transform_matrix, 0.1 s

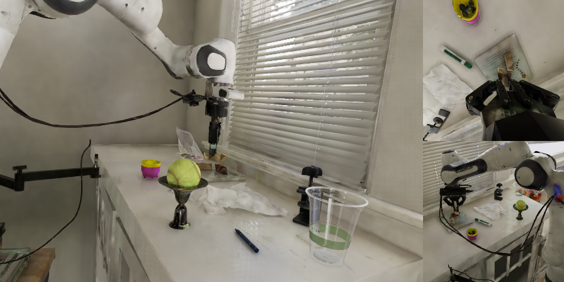R 588 283 84, -1 -1 -100, 38 93 -1, 17. Camera 317 -591 241, 29 95 -13, 96 -28 9
matrix: -0.925 0.380 -0.012 0.588 0.380 0.925 -0.009 0.283 0.007 -0.013 -1.000 0.084; gripper: 0.017

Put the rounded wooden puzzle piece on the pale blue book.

matrix: -0.937 0.349 -0.001 0.591 0.349 0.937 -0.005 0.284 0.000 -0.005 -1.000 0.051; gripper: 0.000
